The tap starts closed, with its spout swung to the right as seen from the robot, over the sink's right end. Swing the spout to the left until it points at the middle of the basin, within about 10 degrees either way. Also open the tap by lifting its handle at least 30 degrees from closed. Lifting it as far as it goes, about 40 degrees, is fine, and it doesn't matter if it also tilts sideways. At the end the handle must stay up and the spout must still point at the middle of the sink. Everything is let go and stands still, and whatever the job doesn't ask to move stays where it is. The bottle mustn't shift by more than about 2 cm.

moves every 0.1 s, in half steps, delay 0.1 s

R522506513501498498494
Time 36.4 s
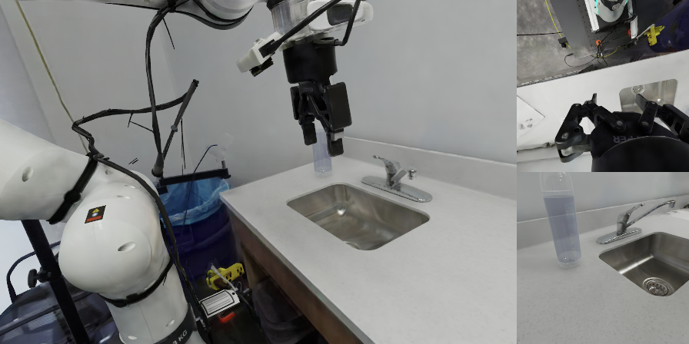C518 R522532358505600501477500597088e404468324

R545510526502494497494
R590520553504490493483
R624528573505486491488
R648534587505482491477
R660536594506480494487
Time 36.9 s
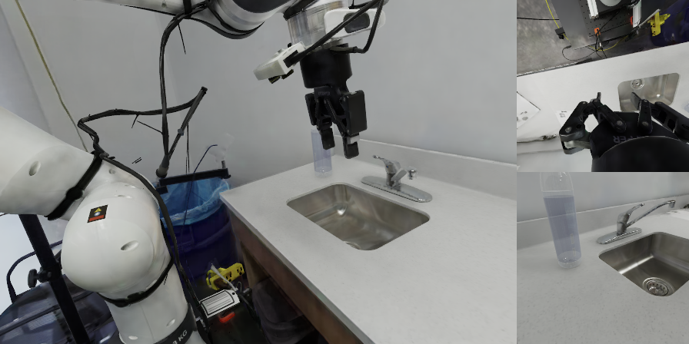C518 R532536364511599503473500596069e412464326

R665538598506480494476
R667540599507480492484
R667542599507480492476
R664544599507480492482
R663548601508480491479
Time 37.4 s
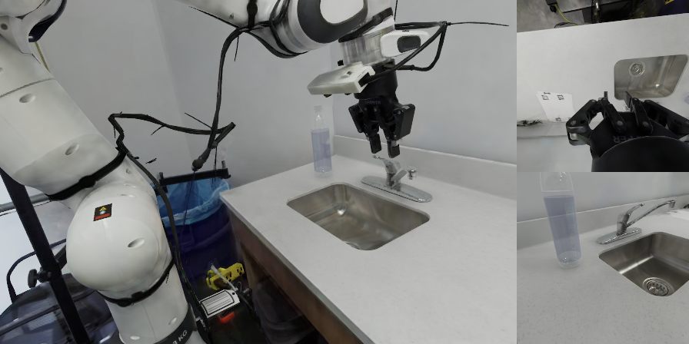C518 R557543379516598506464500593042e435457334

R663550601508480491487
R661558602506480490482
R658564602506480490491
R650574605507480488493
R643584608507480488500
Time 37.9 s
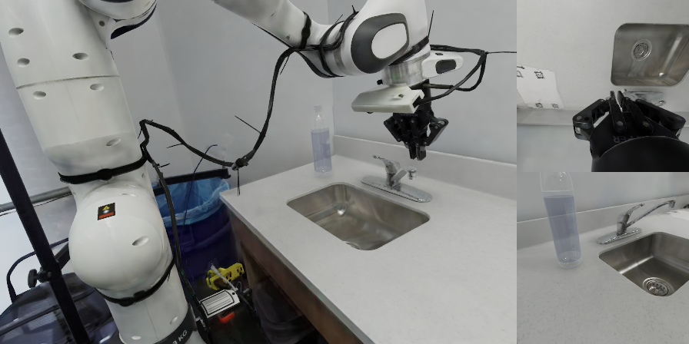C518 R582554397522597512454499589013e461460347

R620588599506480490500
R602586590506482490500
R574570571505484491500
R554552555505488491500
R537524536504492493500
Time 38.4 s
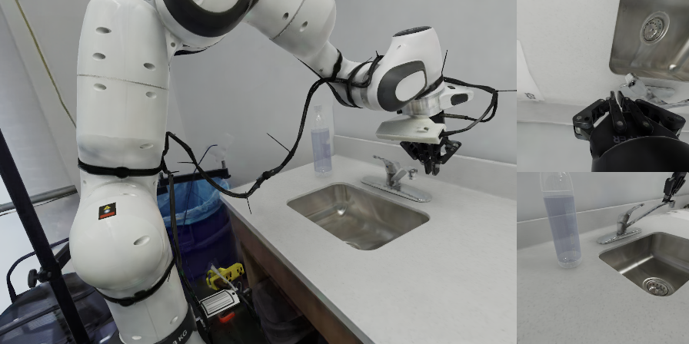C518 R601573413526595517445500584013e482471359

R525502521505494496500
R517490515504494498500
R514484511504496498500
R511486509
R509490508
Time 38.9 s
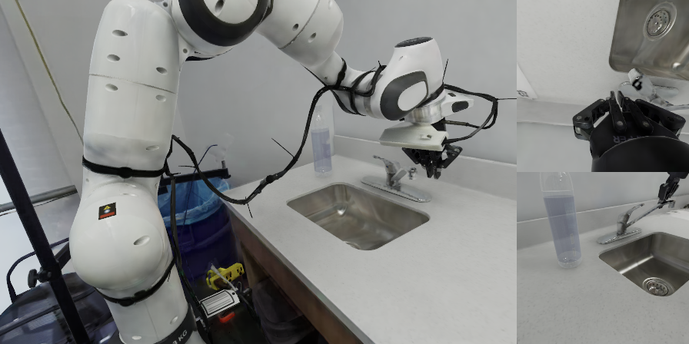C518 R604576416527594518444500583013e486473361

R508494507
R505498503
hold
hold
hold
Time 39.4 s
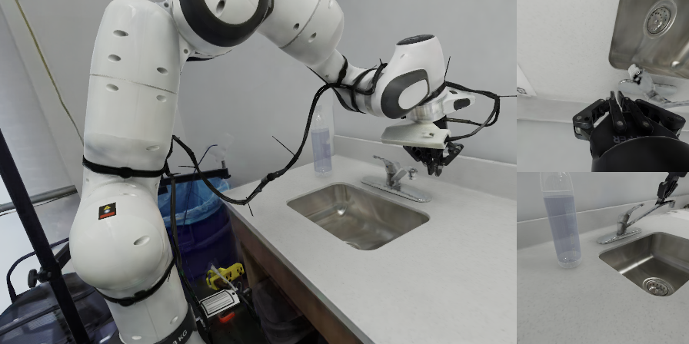C518 R605575417528594520443499582013e486474361

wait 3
R482498499
R466498499
R442498500
R419496499
R392492502
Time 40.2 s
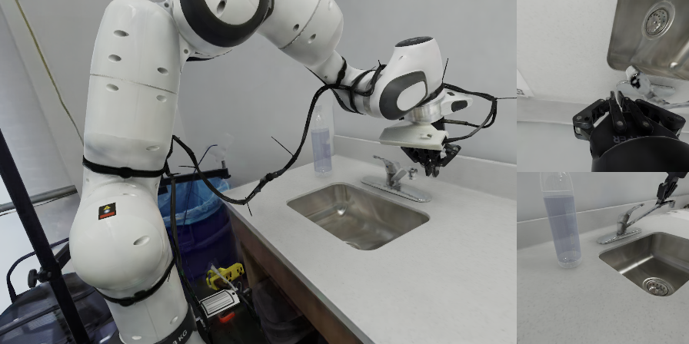C518 R603576418527594520442499581013e485473361

R374490505
R362488514
R355490521
R356492531
R362494537
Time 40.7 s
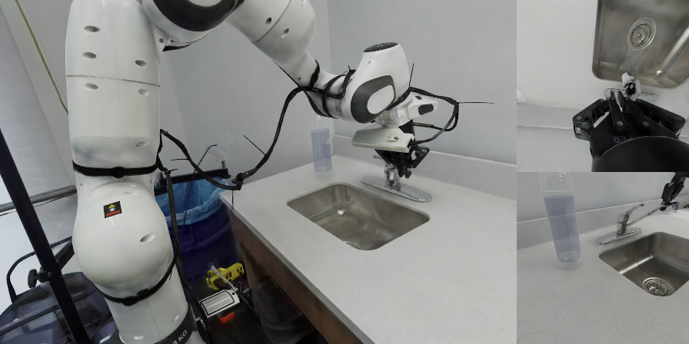C518 R586576423526594521441499581013e476467359

R379494540
R393496539
R420496537
R442496535
R473496533
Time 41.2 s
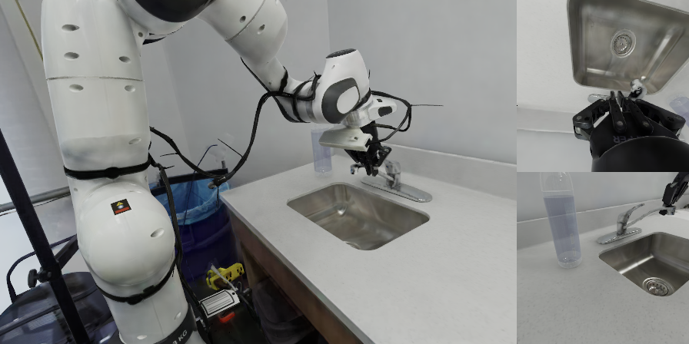C518 R570575433526594520441499581013e469464358

R496496530
R522496534
R543496542
R555496553
R558498560
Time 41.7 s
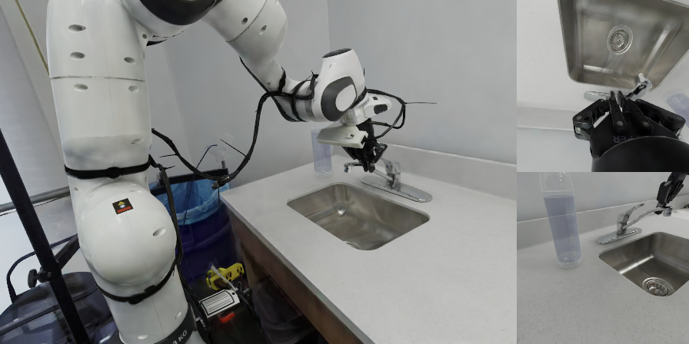C518 R572574438527594521441499581013e470465360

R554488558
R551478556
R555466549
R561456543
R568456542
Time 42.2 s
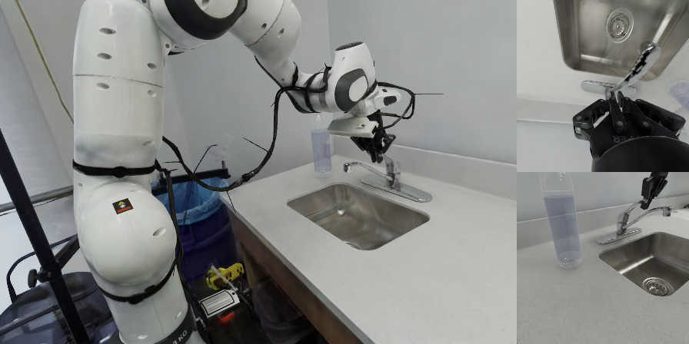C518 R581571447526594521441498581013e476470365

R573462541
R566476534
R558486527
R540494519
R526498511
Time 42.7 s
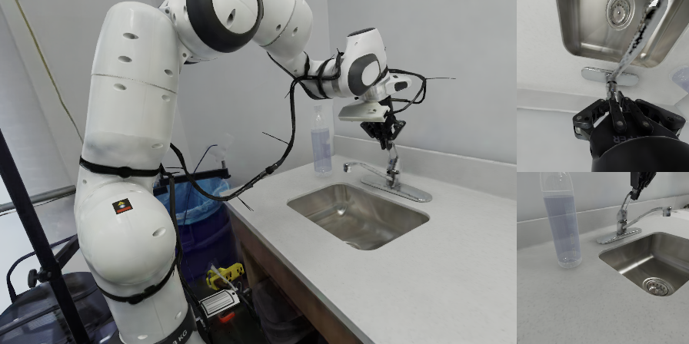C518 R590564453527594521441498581013e482474369

R516500505
R511498502
R507498500
R506498497
R504498498
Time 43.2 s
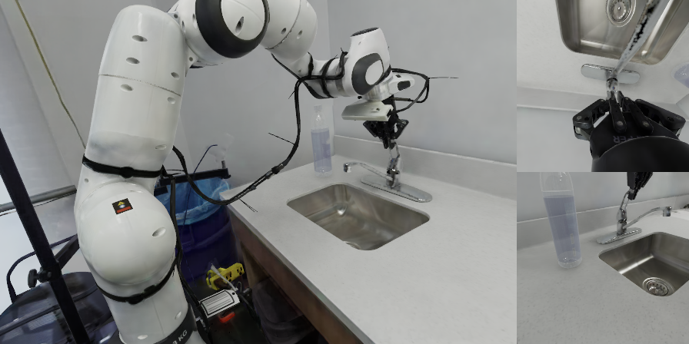C518 R593564454526594521442498581013e484476370

R504498498
hold
hold
hold
hold
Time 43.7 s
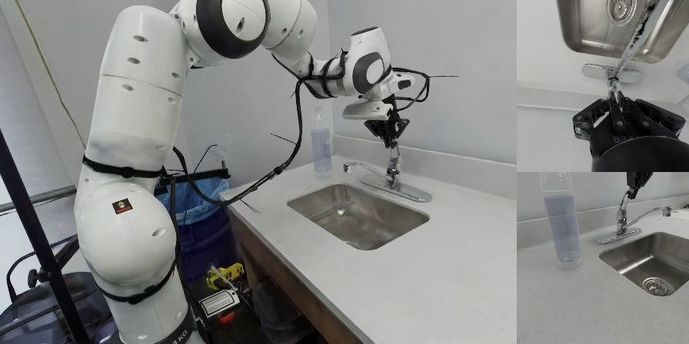C518 R593564454527594520443499582013e484476371

hold
hold
hold
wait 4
R482496487500498500505
R466492475500498500505
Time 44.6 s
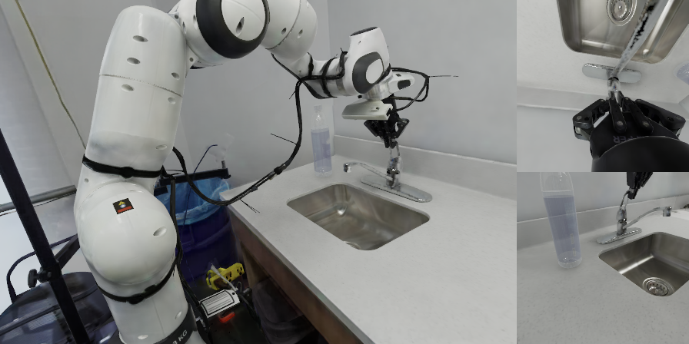C518 R593564454528594520443499582013e483476370

R441472458500498500539
R418452442500498500535
R410430436500498500540
R407420433501498498540
R418432442500498500540
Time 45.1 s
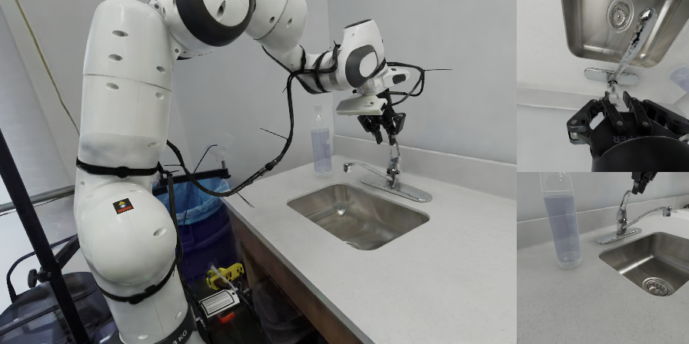C518 R587558449528594520443500582042e478471366

R429448451500498500540
R446472466499498502532
R461492475499498502523
R471502483499498502514
R476506486499498502505
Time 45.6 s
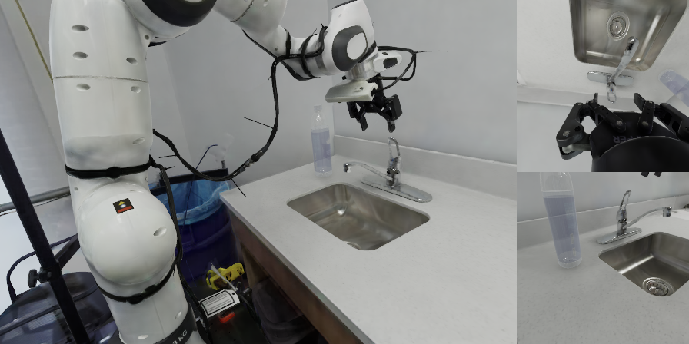C518 R580549444528594520443500582085e470465360

R479504488
R481500489
R482498492
R485496494
R490496497
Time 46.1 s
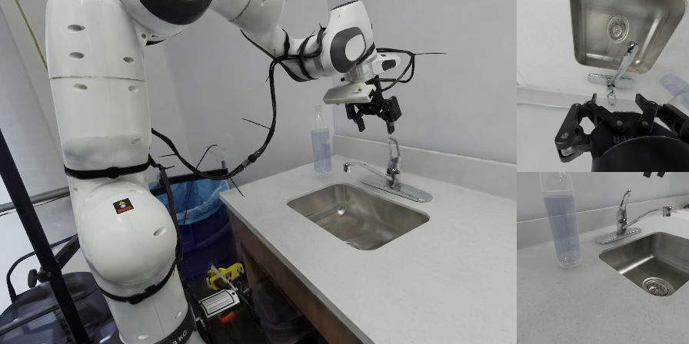C518 R579550443527594519443500582088e469464360

R496498500
hold
R505502503
R506502501
R508502502
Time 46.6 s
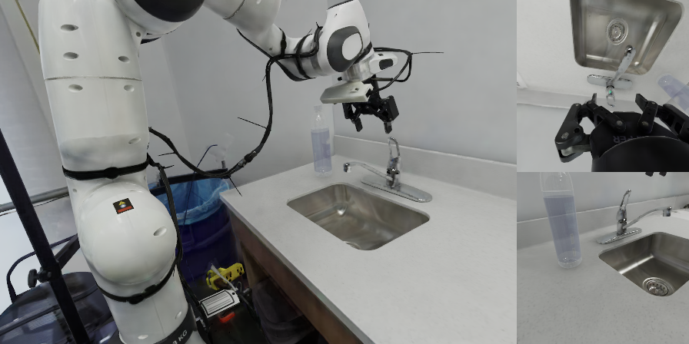C518 R577550442527594519442500582088e467464359

R508502502
R508502502
R505502503
R505502503
R504504505
R502504504
R502502504
hold
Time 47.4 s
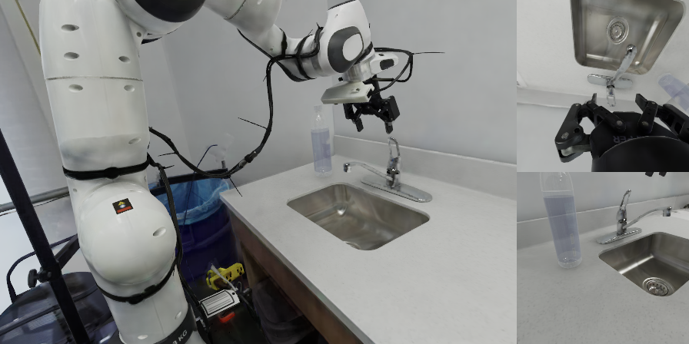C518 R577550442527594520442500582088e467464359

hold
hold
hold
hold
hold
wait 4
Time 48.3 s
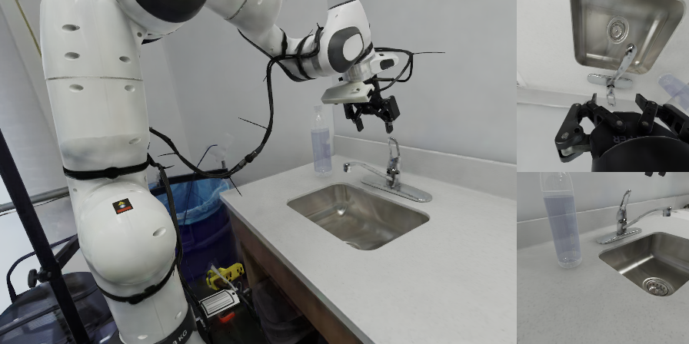C518 R577550443527594520442500581088e468464359

hold
hold
hold
hold
hold
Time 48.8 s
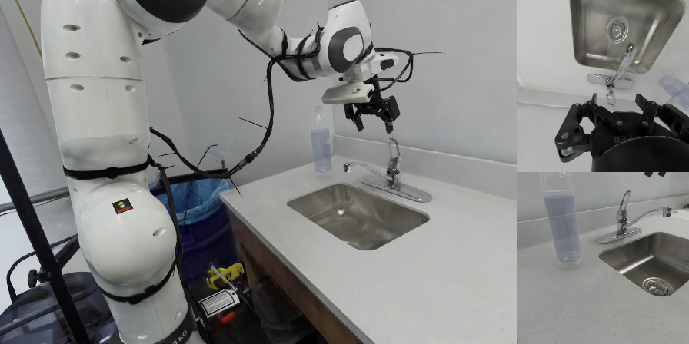C518 R578550443527594520442500581088e468464359

done
